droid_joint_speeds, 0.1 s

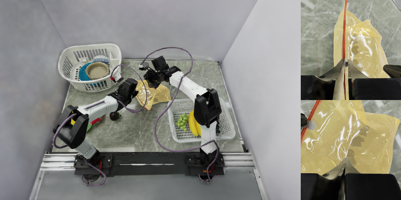R joints 32 117 101 -36 -17 -21, 416 -1 148, 35 56 -75, 85 -52 1, 0. L joints -36 92 57 -6 -30 -62, 387 97 140, 83 1 -56, 37 -76 53, 8. Camera -174 12 962, 51 -2 -86, -1 -100 1

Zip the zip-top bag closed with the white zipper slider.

[0.01, 0.00, 0.01, -0.01, 0.02, 0.00, 1.00, -0.24, -0.10, -0.07, -0.13, -0.17, -0.19, 1.00]
